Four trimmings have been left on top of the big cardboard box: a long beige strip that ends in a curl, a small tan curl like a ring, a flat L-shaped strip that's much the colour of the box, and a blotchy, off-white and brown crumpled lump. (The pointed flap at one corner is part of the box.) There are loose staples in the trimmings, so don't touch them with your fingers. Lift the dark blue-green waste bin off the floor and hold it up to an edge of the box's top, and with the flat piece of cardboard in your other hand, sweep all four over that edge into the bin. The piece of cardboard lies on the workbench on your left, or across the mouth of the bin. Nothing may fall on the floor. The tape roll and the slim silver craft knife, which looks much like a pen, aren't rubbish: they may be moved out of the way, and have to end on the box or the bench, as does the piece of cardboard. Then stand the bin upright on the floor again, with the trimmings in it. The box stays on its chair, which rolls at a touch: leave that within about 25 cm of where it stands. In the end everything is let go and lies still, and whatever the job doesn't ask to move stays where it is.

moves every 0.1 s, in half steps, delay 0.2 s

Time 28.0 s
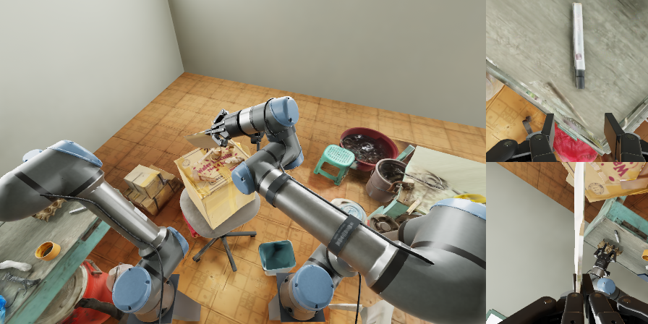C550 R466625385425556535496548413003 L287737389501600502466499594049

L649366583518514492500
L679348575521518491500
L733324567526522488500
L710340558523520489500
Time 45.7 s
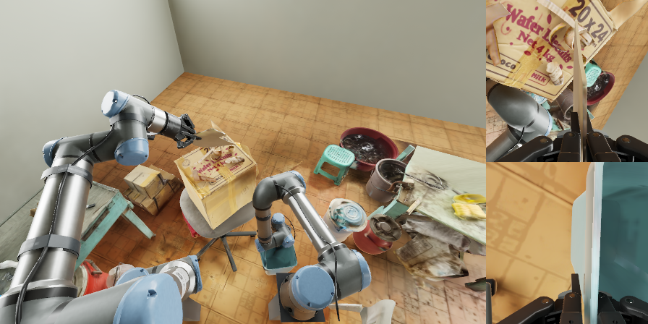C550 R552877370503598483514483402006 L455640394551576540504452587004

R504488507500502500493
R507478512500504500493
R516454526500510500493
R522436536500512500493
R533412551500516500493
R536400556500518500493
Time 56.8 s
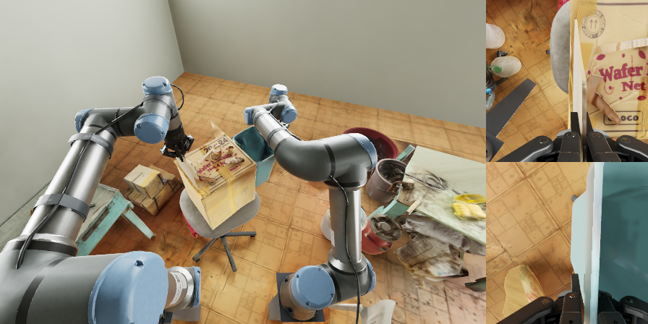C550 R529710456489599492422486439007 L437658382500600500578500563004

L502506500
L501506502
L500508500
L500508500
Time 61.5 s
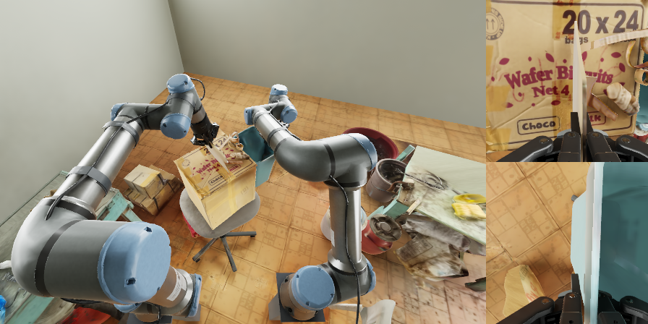C550 R529710456489599492422486439007 L464661404517598513576478561004

L524504518503500495497
L522502520506500493497
L524502518506500493497
L526502521506500491497
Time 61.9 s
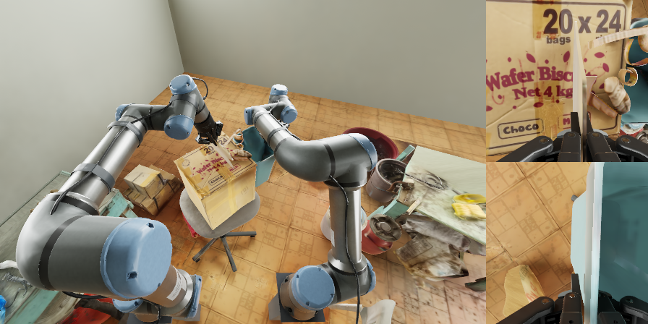C550 R529710456489599492422486439007 L468661407521596516575473561004

L528504519506500493497
L523504518505500495497
L523506518505500495497
L524506518504500493497
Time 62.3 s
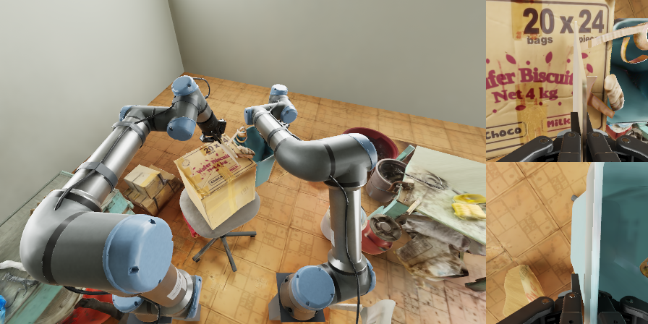C550 R529710456489599492422486439007 L473661411526595520574468559004

L528506521504500491497
L528506519506500493497
L523504518505500495497
L523504516505500495497
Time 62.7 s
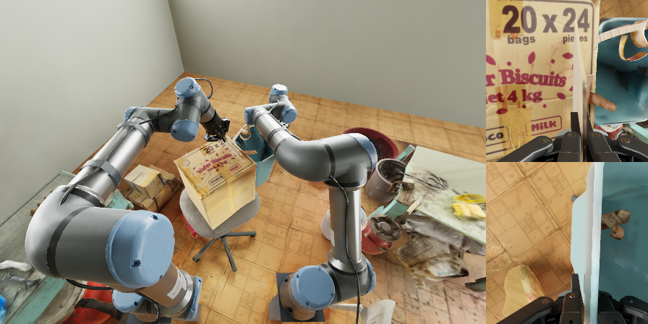C550 R529710456489599492422486439007 L477662415530593523572463558004

L524504518504500493497
L528504521506500491497
L526506519506500493497
L523506516505500495497
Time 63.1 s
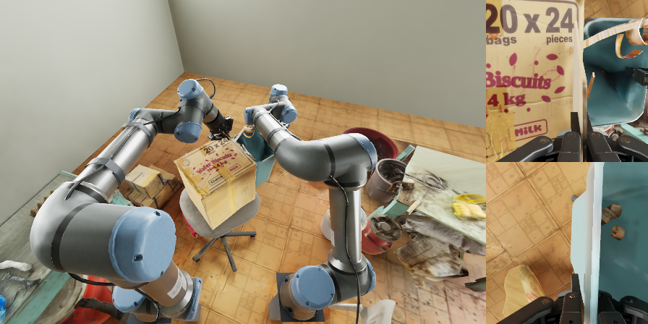C550 R529710456489599492422486439007 L482663418533591526571458557004

L521506515503500495497
L519506515503500495497
L517504514503500495497
L516504512
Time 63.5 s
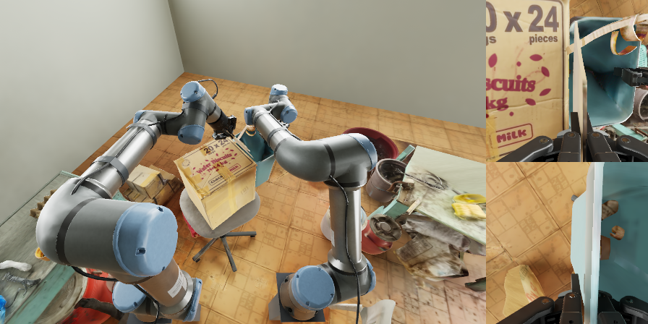C550 R529710456489599492422486439007 L486663421537589529569454556004

L514504510503500497497
L512502509
L503490503
L497480497
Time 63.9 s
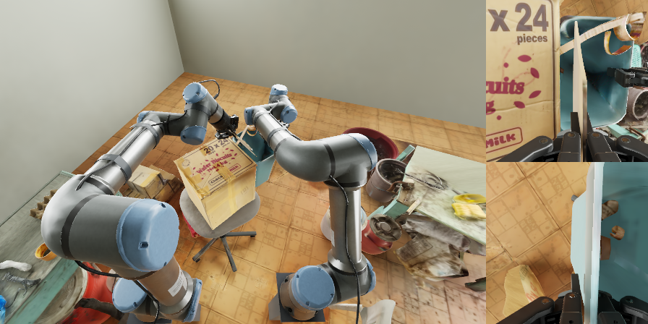C550 R529710456489599492422486439007 L488664423539587530568451555004

L492468492
L490464491
L493476494
L496488499
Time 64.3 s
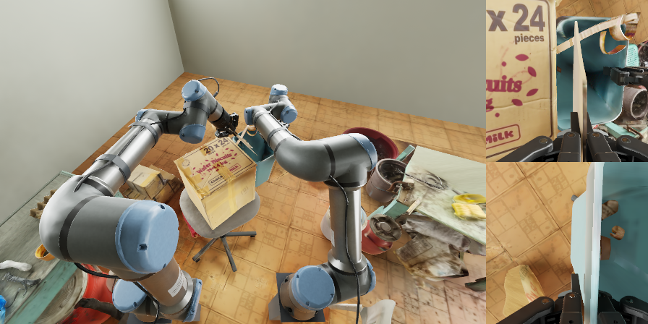C550 R529710456489599492422486439007 L488661423539587530568451555004

hold
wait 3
L489498530502498499497
L462498602511496498497
L424502690516492500497
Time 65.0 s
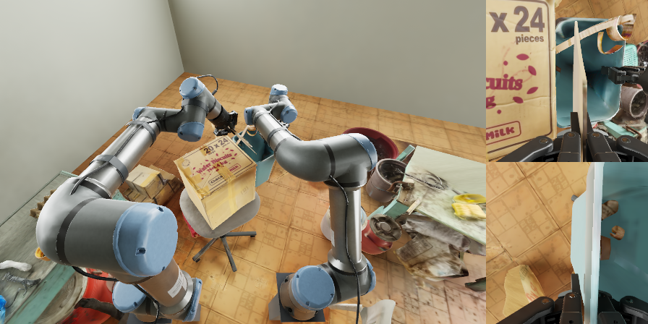C550 R529710456489599492422486439007 L487658423539587531568450555004

L390514739522488501497
L382522729520488503497
L406524663516492502497
L453514577506496501497
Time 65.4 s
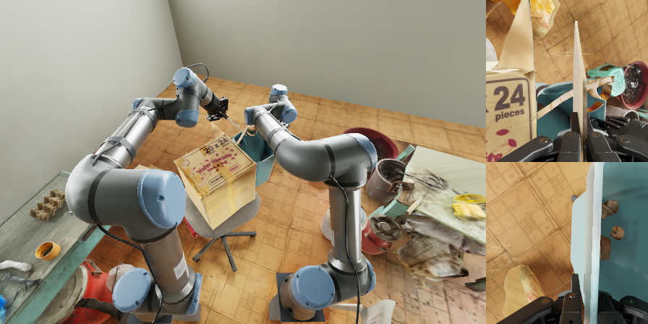C550 R529710456489599492422486439007 L473659455537583541565445553004

L487504520
hold
hold
hold
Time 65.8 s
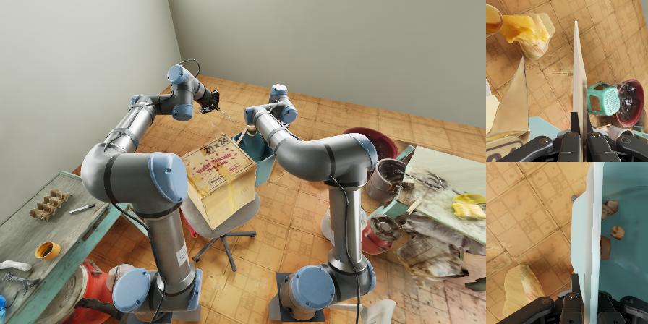C550 R529710456489599492422486439007 L464661470535581546564443552004

hold
L504510501
L508518502
L512526503
L514528503
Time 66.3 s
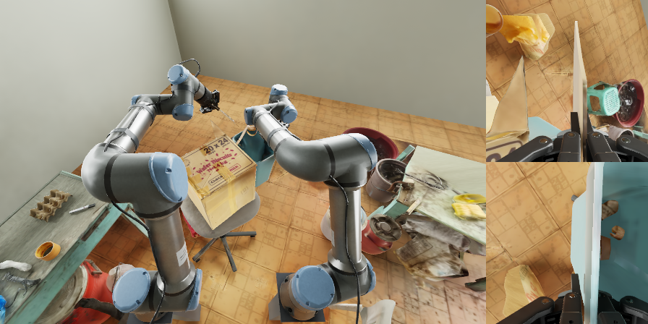C550 R529710456489599492422486439007 L465662470535581546564443552004

L514524501
L515522497
L515514489
L516508485
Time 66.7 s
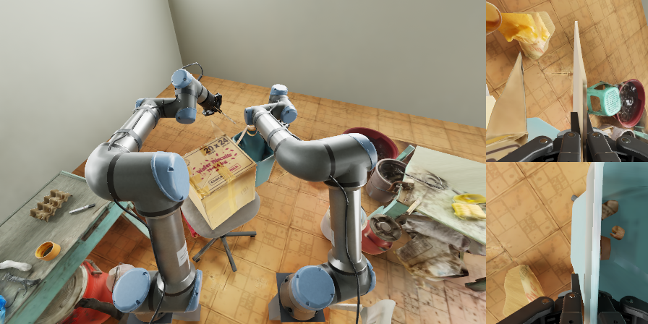C550 R529710456489599492422486439007 L467666470535581546564443552004

L515500481
L515496481
L513498480
L512498482
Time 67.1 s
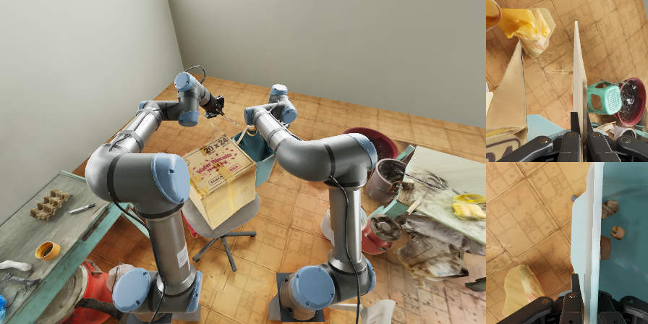C550 R529710456489599492422486439007 L470668468535582546564443552004

L515500481
L515500481
L515500481
L515500481
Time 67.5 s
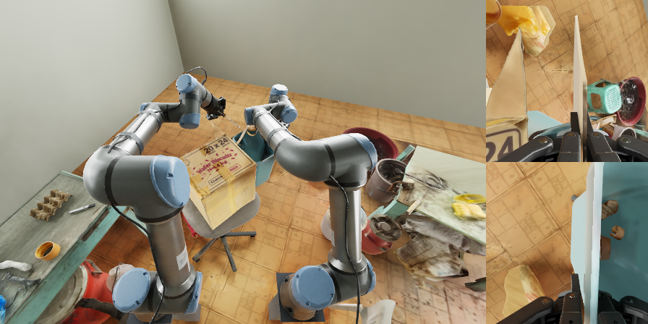C550 R529710456489599492422486440007 L472668465535581546564443552005

L515500481
L515500481
L512500482
L512500484
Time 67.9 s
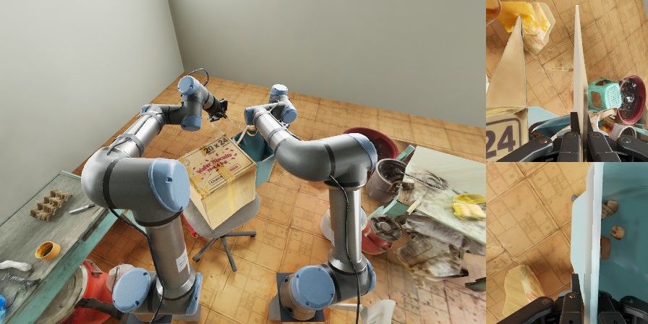C550 R529710456489599492422486440007 L474668462535581546564443552005

L500478484
L488458481
L478440478
L476436482
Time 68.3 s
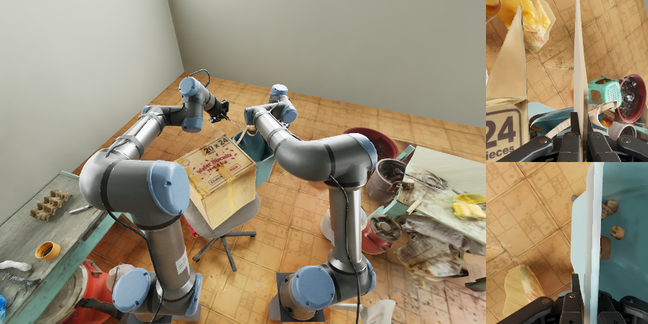C550 R529710456489599492422486440007 L475666459535582546564443552004

L484456488
L493478496
hold
hold
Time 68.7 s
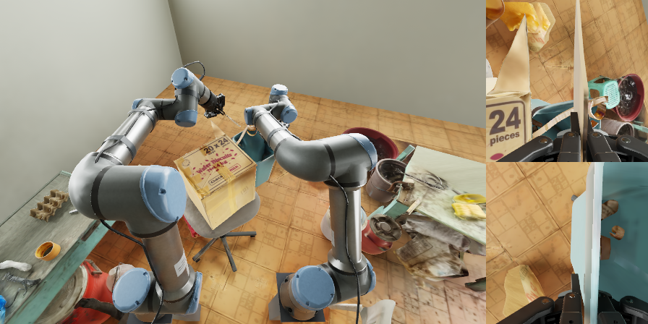C550 R529710456489599492422486440007 L472658456535582546564443552004

hold
L503500488505498503497
L505500479509496506497
L508502467511492507497
L509502469509492506497
L510504467509492506497
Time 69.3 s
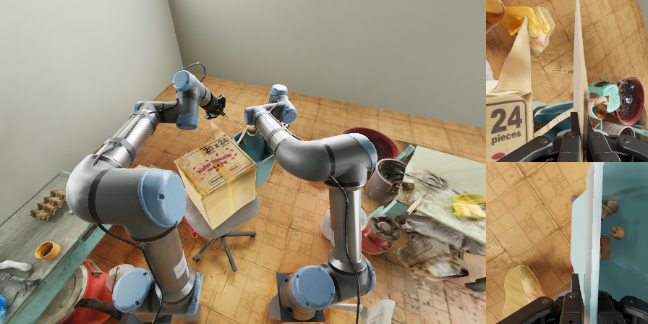C550 R529710456489599492422486439007 L473658454533581549564443551004

L507502479507494506497
L506502477507494506497
L508502475507494506497
L510504467509492506497
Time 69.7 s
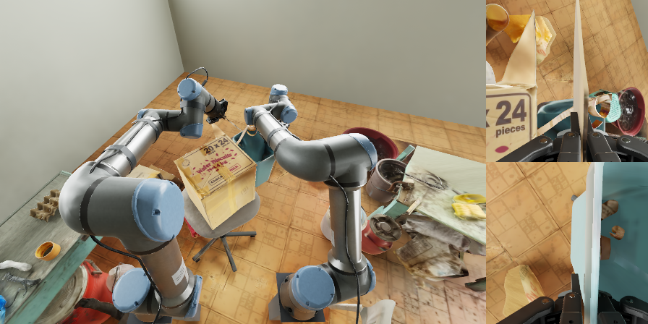C550 R529710456489599492422486439007 L474658449527579555564443551004

L507502479507494506497
L507502479507494506497
L508502475509494506497
L512504468511492507497
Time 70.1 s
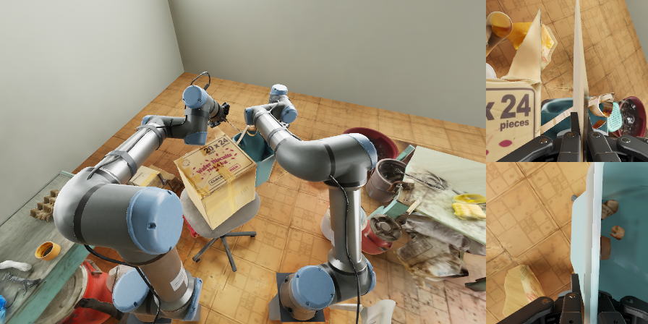C550 R529710456489599492422486439007 L475659445522578559564443551004

L507504477507494506497
L507504479505494505497
L507506477507494506497
L511506470509492506497
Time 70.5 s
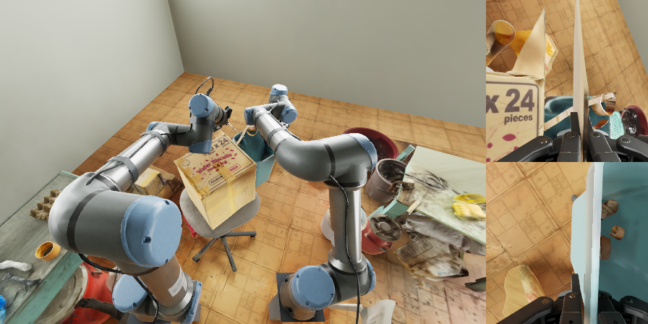C550 R529710456489599492422486439007 L477660441517575564564443551004

L507504479507494506497
L507506479505494503497
L509512478507496504497
L509510480505496503497
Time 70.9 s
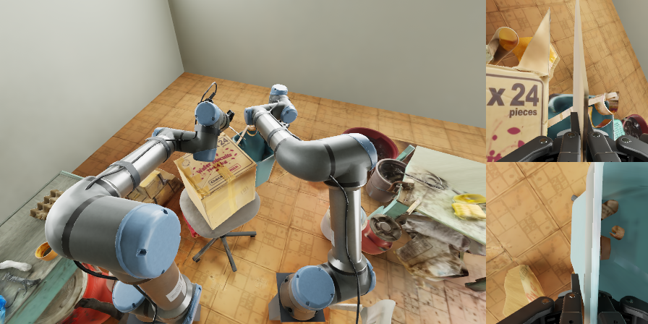C550 R529710456489599492422486439007 L478661437511573568564443551004

L507512487
L506516493
L508524492
L508524492
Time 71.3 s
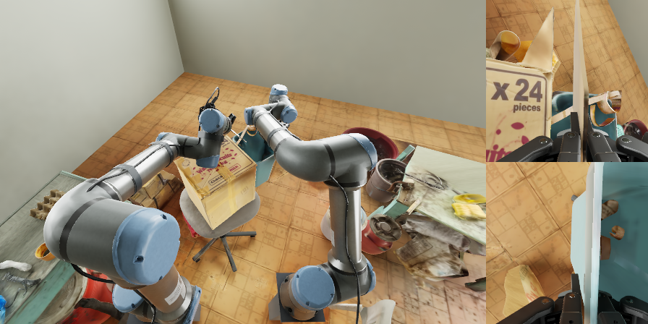C550 R529710456489599492422486439007 L480663434509571570564442551004

L506518493
L505516495
L505516495
L505514495
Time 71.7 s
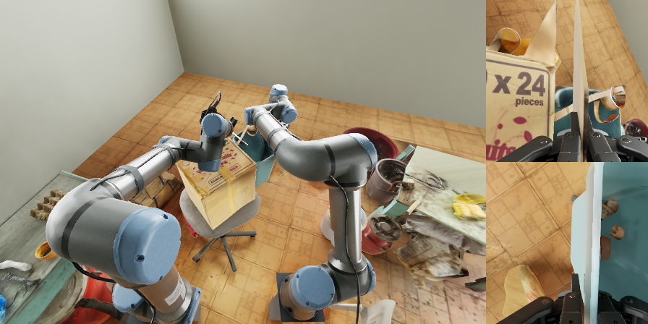C550 R529710456489599492422486439007 L481666433509571570564442551004

L506514493
L505512495
L505514495
L505510497
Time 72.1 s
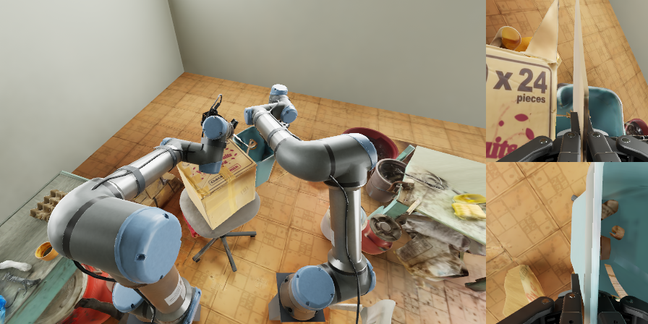C550 R529710456489599492422486439007 L482668432509571570564442551004

L503510497
L503510497
L503512497
L503510497
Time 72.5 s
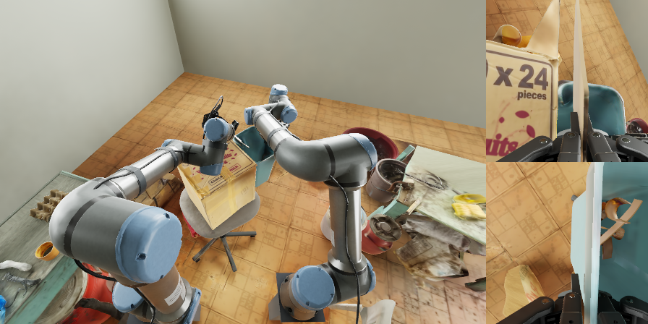C550 R529710456489599492422486439007 L482669431509571570564442551004

L503508497
L503508497
L503508497
L503508497
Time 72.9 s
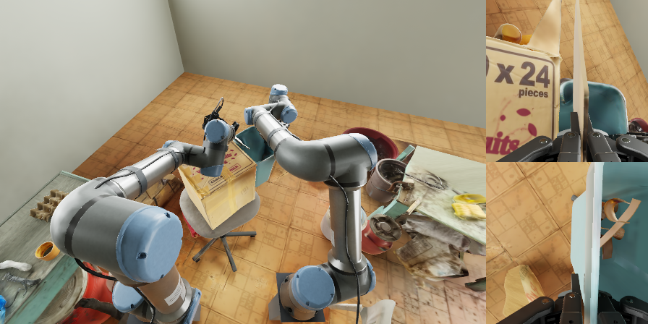C550 R529710456489599492422486439007 L483671431509571570564442551004

L502508499
L502508499
L502508499
L503508497
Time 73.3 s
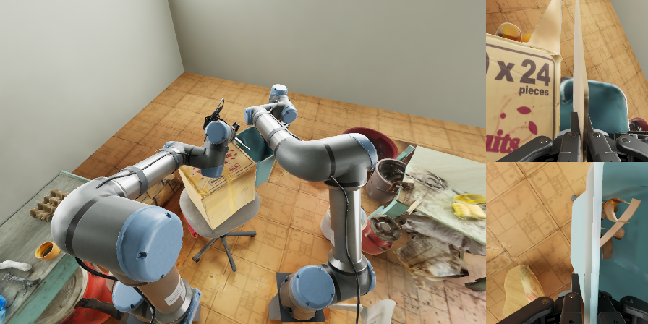C550 R529710456489599492422486439007 L483671431509571570564442551004

L502506499
L501506496
L500506498
L503508497
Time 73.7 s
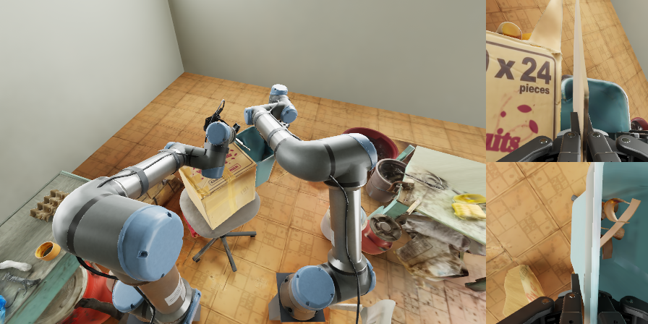C550 R529710456489599492422486439007 L484672430509571570564442551004

L502506499
L503506497
L500504498
L500504498
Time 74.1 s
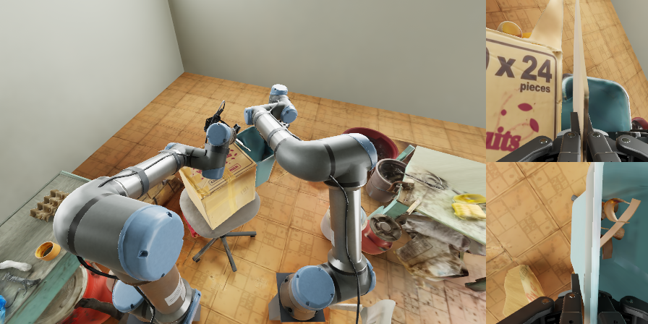C550 R529710456489599492422486439007 L484673430509571570564442551004

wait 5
L494476490498504491497
L486450482497510485497
L474414469496516472497
L471396464495518468497
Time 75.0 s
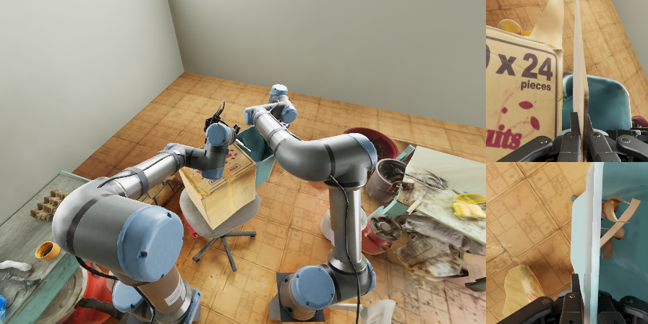C550 R529710456489599492422486439007 L484672429512571569563441551004

L473400465495516468497
L478414470496514474497
L487452485497508485497
L493476494499504494497
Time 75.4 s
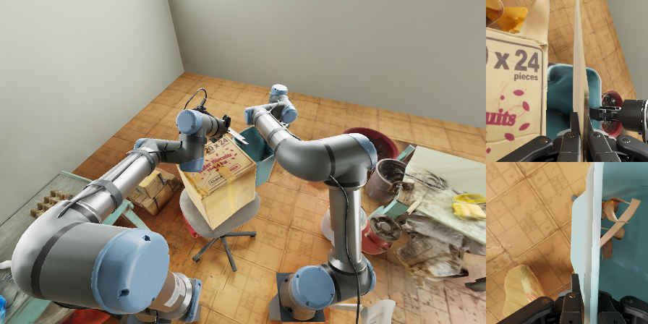C550 R529710456489599492422486439007 L479656423531570565556432547004

hold
hold
L495506497498502500497
L483530486493508494497
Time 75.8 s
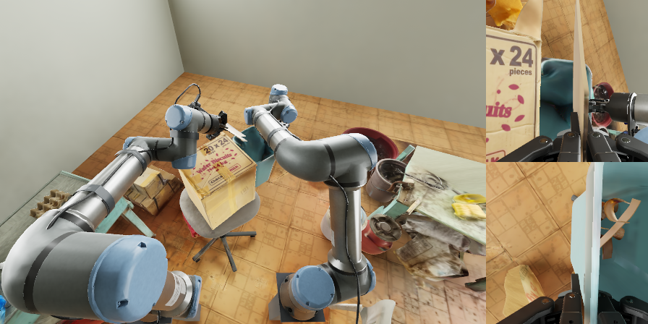C550 R529710456489599492422486439007 L478651422536569563554429545004

L466558469488516489497
L454578452486520480497
L450578441486522472497
L452570435490520465497
L455550438495518460497
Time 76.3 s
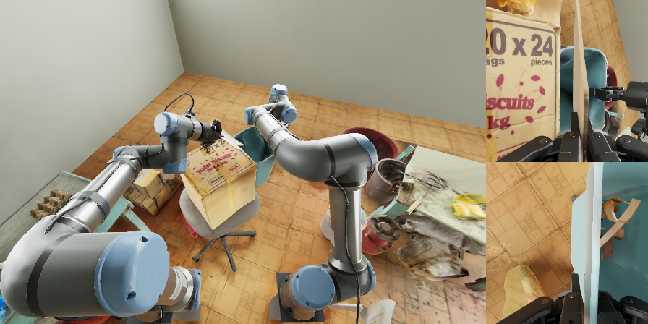C550 R529710456489599492422486439007 L472662416548569554553428545004

L461532446501512461497
L469514458504508466497
L479504475505502479497
L490500489502500490497
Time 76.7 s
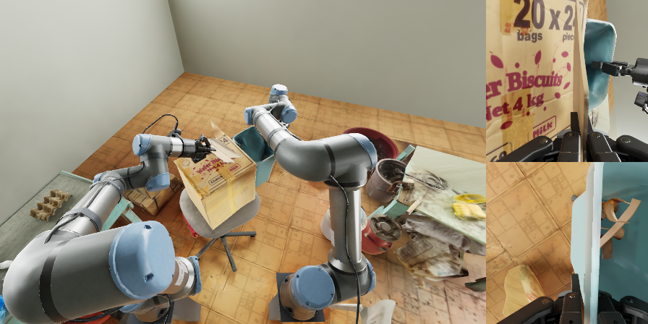C550 R529710456489599492422486439007 L465671405568557546539418543004

hold
hold
hold
hold
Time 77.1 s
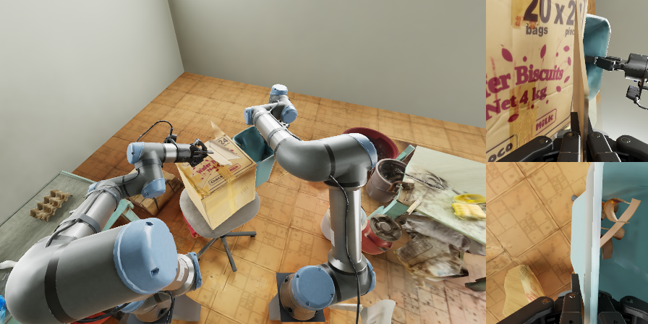C550 R529710456489599492422486439007 L463671403572551547533415542004

L500506500
L500516498502502499497
L500518498
L500514498
L500506500498500500540
L500504500498500500540
L500502500498500500540
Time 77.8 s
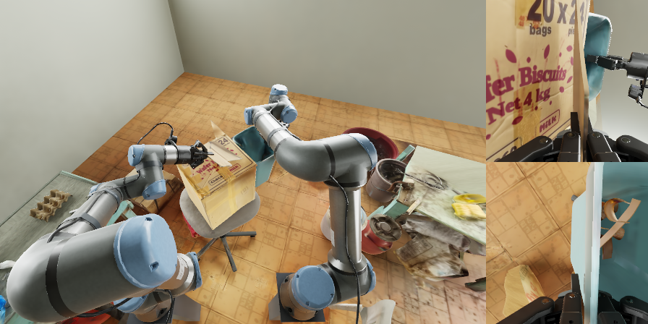C550 R529710456489599492422486439007 L463674403573551547533415540004

L500500500500500500540
L500500500500500500540
L500500500500500500540
L500500500500500500530
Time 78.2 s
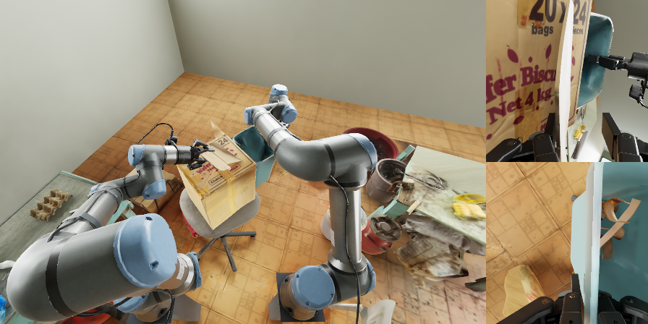C550 R529710456489599492422486439007 L463674403573551546533415541051

L500500500500500500517
hold
hold
hold
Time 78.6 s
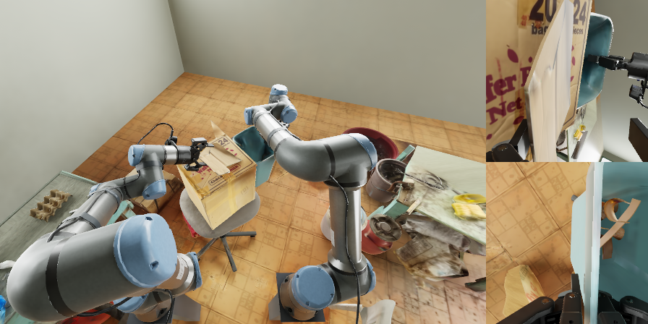C550 R529710456489599492422486439007 L463674403573551546533415541088

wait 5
L492506492
L485510484
L479514476
L481512475
L483512477
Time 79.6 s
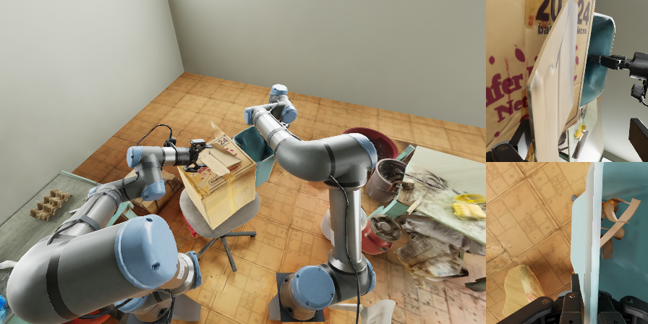C550 R529710456489599492422486439007 L461675401573551546533415541088

L483506477
L481502477
L478500472
L478500472
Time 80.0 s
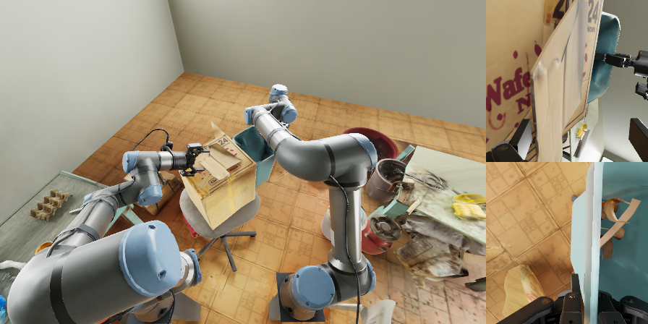C550 R529710456489599492422486439007 L458677397573551546533415541088

L479500475
L484490480
L487482485
L481458477
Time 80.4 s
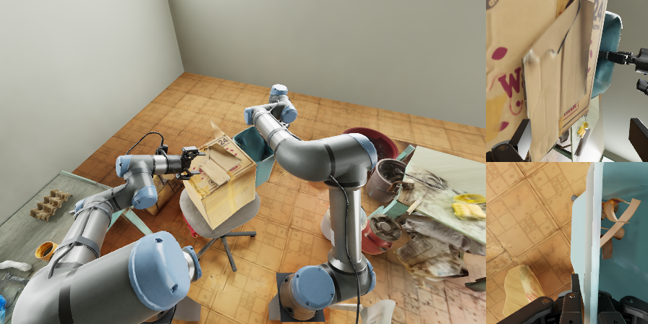C550 R529710456489599492422486439007 L454677392573551546533415541088

L472442469
L461420456
L458412451
L458414451
